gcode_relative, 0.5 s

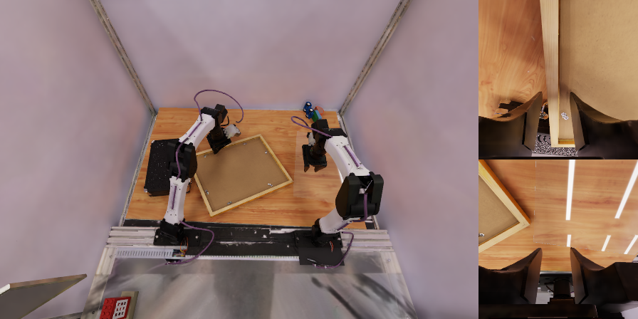R 285 -287 121, 16 1 -99, 0 -100 -1, 42. L 427 166 69, 5 -9 -100, -90 -44 -1, 40. Camera -167 14 959, 51 2 -86, 1 -100 -2

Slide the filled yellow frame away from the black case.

T1 G91 G1 X0.0 Y0.0 Z0.0 A0.0 B0.0 C0.0 S41.8
T2 G91 G1 X0.5 Y-0.3 Z2.7 A0.9 B2.6 C0.7 S36.5
